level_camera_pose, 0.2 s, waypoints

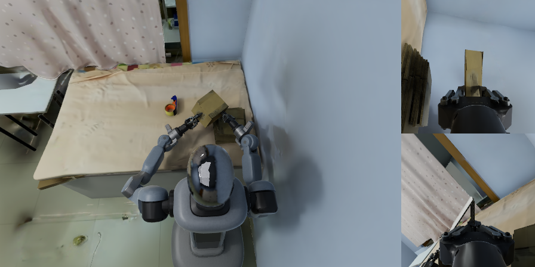R 106 1079 779, -54 6 84, 65 67 37, 2. L -8 1107 755, 81 -27 51, -26 -96 -10, 35. Camera 1300, -1 87 49, 100 1 0
R526770445446506584565567537002 L498777439581473551474404490035

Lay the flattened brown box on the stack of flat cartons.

R527770445446507584565567537000 L498777439580469551471405488034
